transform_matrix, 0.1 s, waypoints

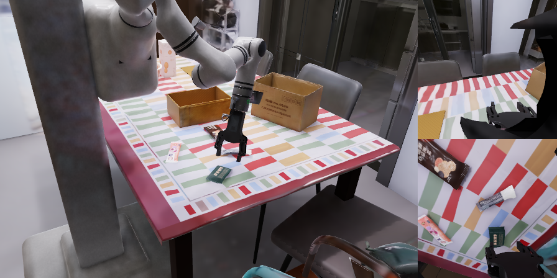R 219 -268 64, -34 -22 -92, 54 -84 0, 62. L 527 304 151, 78 -25 -57, -29 -96 2, 62. Camera -262 -1012 622, 42 76 -49, 88 -48 1
right matrix: 0.770 0.543 -0.335 0.219 0.496 -0.840 -0.221 -0.268 -0.402 0.004 -0.916 0.064; gripper: 0.062
left matrix: 0.548 -0.294 0.783 0.527 -0.151 -0.956 -0.252 0.304 0.823 0.020 -0.568 0.151; gripper: 0.062

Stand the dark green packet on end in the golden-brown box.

right matrix: 0.768 0.545 -0.337 0.215 0.498 -0.838 -0.222 -0.261 -0.403 0.003 -0.915 0.052
